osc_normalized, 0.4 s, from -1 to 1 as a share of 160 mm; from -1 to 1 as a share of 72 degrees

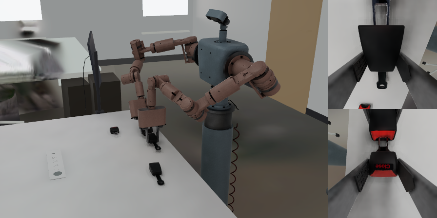R 399 -110 35, 0 50 -87, 100 -1 -1, 51. L 399 0 26, 0 1 -100, -100 0 0, 49. Camera 943 1679 850, -32 -88 -34, -94 34 0

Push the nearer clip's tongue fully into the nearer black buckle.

[0.003, 0.085, -0.003, 0.000, 0.000, 0.000, 0.76, -0.003, 0.000, -0.002, 0.002, -0.003, 0.003, 0.88]
